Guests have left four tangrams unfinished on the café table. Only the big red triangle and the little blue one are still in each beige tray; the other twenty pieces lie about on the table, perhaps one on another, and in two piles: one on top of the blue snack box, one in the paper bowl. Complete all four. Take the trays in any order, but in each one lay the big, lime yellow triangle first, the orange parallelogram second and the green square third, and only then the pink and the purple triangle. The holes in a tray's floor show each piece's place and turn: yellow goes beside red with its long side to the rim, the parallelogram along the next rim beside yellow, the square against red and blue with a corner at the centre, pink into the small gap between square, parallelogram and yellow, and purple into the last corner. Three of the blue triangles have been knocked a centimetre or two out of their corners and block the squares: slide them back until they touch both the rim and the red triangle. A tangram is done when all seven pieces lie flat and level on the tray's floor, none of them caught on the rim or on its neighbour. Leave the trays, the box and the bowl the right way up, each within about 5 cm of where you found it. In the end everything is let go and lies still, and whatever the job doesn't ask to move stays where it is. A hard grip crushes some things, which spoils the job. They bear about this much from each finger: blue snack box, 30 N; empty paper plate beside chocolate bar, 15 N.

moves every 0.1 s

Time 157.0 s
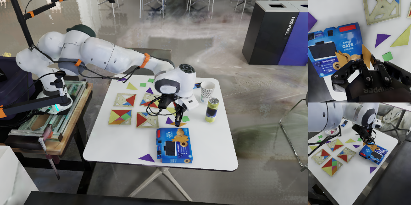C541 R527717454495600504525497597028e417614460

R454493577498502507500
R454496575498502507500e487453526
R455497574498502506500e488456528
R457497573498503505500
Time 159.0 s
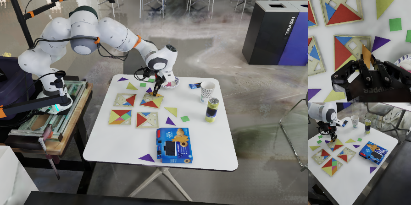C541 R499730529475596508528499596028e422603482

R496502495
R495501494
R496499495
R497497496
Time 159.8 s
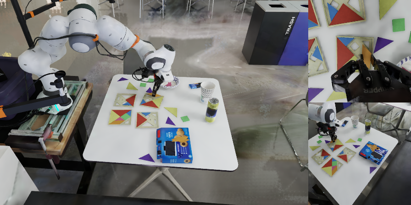C541 R498730527476597506528501596028e421600483

R501502501
R501502501
R501502502
R501502502
R501502502
R501502502
R501502502
R501503502
R500504502501500501500
R500504501
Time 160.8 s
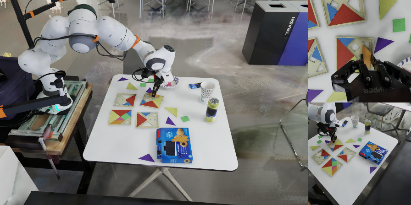C541 R497730527476597506528501596028e421601482

R501504501
R503502500
R505502500
R508501500
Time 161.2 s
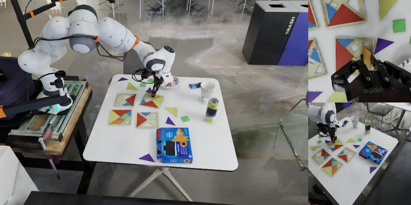C541 R497731528475597507528500596028e421602482

R510501500
R513501500
R514501500
R513501501
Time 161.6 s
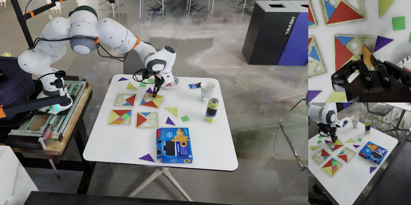C541 R499731527476597508529499596028e422602482

R512501501
R509501500
R507501499
R505501498
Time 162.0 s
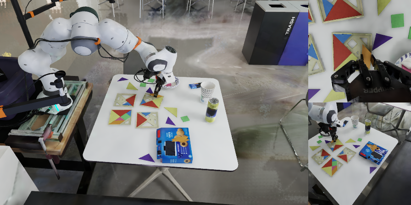C541 R501732528477597508529499596028e423604482

R504500498
R503500498499499502500
R503500498498499502500
R502500499
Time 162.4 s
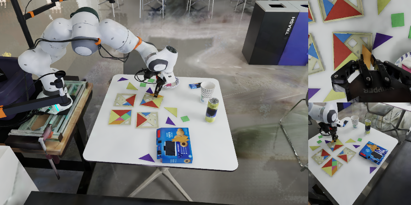C541 R501732528476597508529500596028e423604482

hold
hold
hold
hold
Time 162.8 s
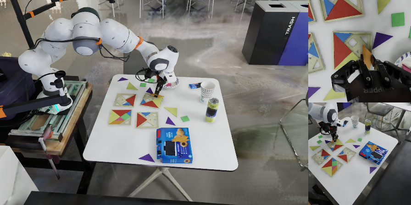C541 R501731528475597506528501596028e424604483

hold
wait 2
R499501499501499500500
hold
hold
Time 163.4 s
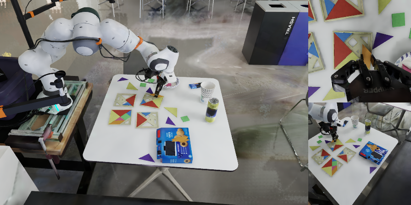C541 R502732528475597506528501596028e424605483

hold
hold
hold
hold
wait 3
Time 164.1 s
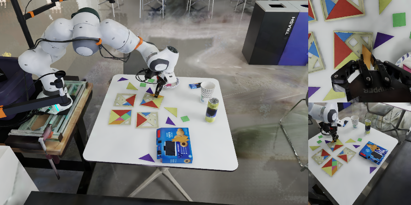C541 R501732527475597507527501596028e424605483

hold
R500499502
R500499502
R500498502
R500497502
R500496502
R496495502501500502500
R492495501501501504500
R488494501502501507500
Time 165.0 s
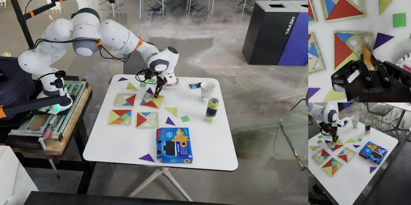C541 R500732527474596507528500596028e424605483

R485494500503501508500
R489494501502501507500
R494494501502501505500
R498495502501500503500
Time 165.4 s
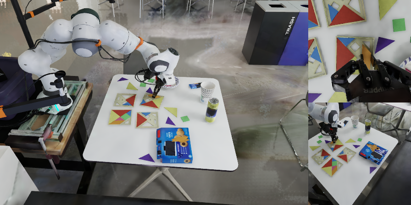C541 R498732526469595509528500596028e424605482

R499496503
R500496503
R500497503
R501497503
R502498503
R504498503
R506498504
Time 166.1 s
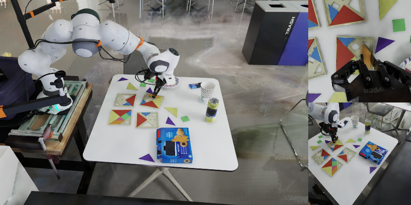C541 R498732527469595509528500596028e424606482

R509498504
R511498504
R511498504
R510498503
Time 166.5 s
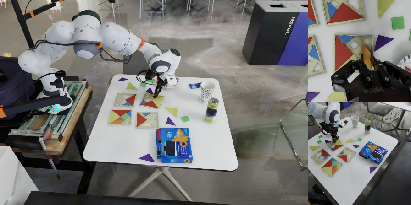C541 R500732527469595510529499596028e425607482

R508498503
R506497502
R504497502
R503497501
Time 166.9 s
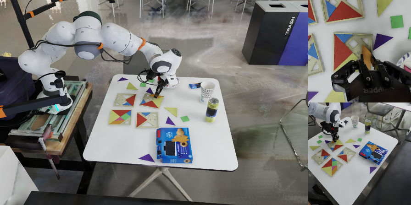C541 R501732527469594510529499596028e425608482

R503497501
R502497501
R502497501
R502498500
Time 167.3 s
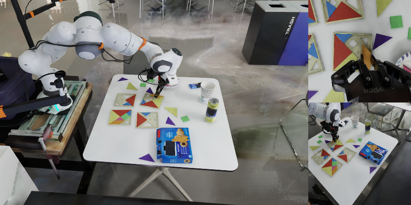C541 R501732528468594509528500596028e426609482

hold
hold
hold
hold
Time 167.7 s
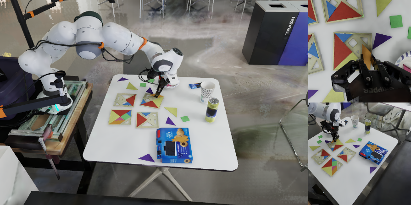C541 R501732528468594509528500596028e426609483

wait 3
R499498500
R500497500
R496496500501500503500
R492495499502500505500
R489495499502500507500
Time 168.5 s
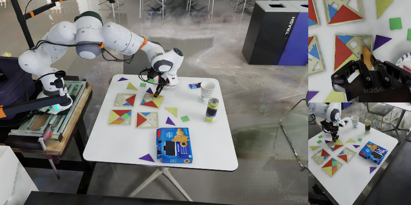C541 R500731527464593510528501596028e426609483

R489495499503500508500
R492497500502501506500
R497500501502501503500
R500502501
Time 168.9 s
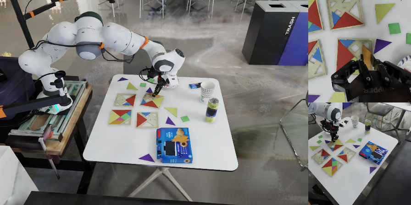C541 R497730527460591511528501596028e426609483

R500503501
R500503501
R500503501
R502503501
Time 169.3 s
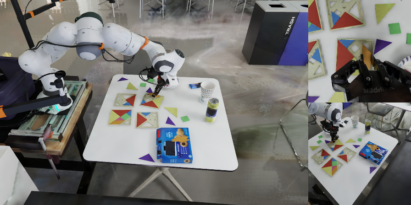C541 R497730527459591511528501596028e426610483

R503503501
R506503501
R508503501
R509503501
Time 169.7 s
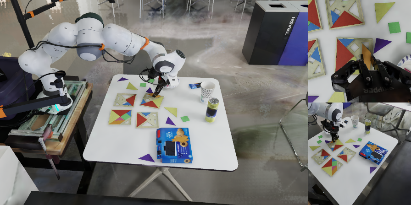C541 R498730527459591512529500596028e427611483

R510503502
R510503501
R509503501
R507503500
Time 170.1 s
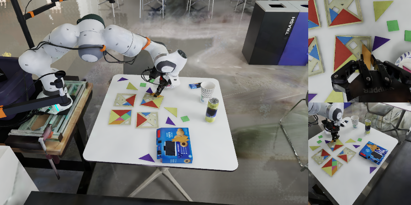C541 R500731528459591513529500596028e428612484

R505503499
R503503498
R502503498
R502503498
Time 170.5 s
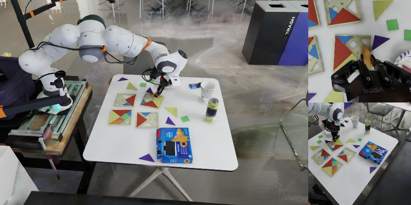C541 R501731528459590513529499596028e428613484

R502502499
R501502499
hold
hold
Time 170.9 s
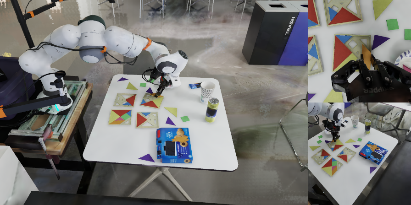C541 R501731528459590513529500596028e429614484

hold
hold
R501499499
R501496499
R503491499
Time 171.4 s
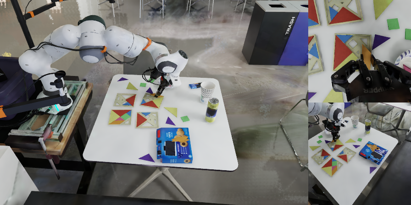C541 R502731527459590512529500596028e429614484

R504485498499500499500
R516482491497500491500
R527480485495500484500
R541483476493500475500
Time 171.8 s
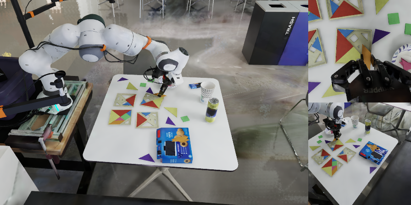C541 R509728525468594509528500596028e428612484

R546488470491501470500
R537499470491501472500
R527508473492501476500
R510511484495501485500
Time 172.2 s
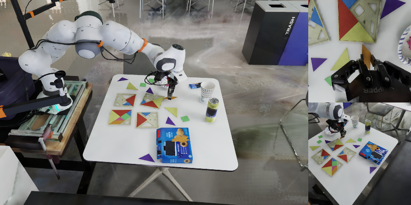C541 R524729516494600501527501596028e426608484

R499511492498502491500
R494505498499501495500
R493500501500501497500
R494497502
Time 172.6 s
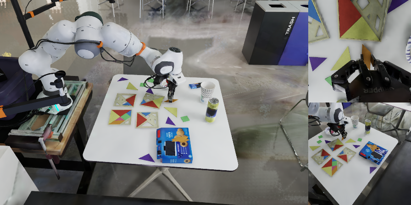C541 R524732515498600500526501596028e426608483

R494496502
R494496502
R494496502
R493496500
